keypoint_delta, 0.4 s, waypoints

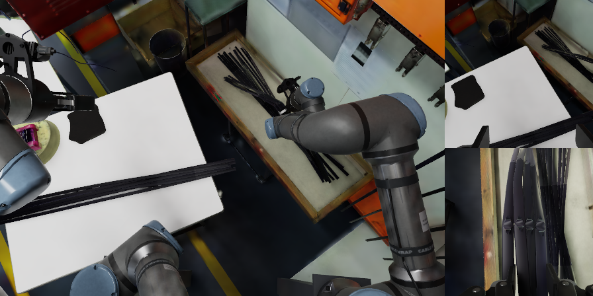R 233 1234 650, -14 97 22, 84 0 54, 34. L -335 556 326, 6 87 49, 99 -1 -10, 88. Camera 1607, -4 93 36, 100 4 0

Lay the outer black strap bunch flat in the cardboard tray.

R504640548524499521467499485
